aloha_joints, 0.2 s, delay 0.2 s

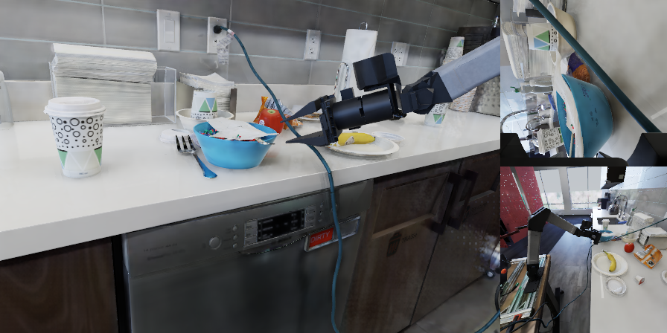R joints 25 112 74 15 5 92, 508 275 82, 86 32 -39, -36 -14 -92, 40. Camera 133 801 234, 63 -70 -35, -72 -69 8
[0.444, 1.959, 1.291, 0.267, 0.081, 1.600, 0.53]

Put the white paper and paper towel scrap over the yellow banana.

[0.447, 1.998, 1.332, 0.287, 0.078, 1.593, 0.56]
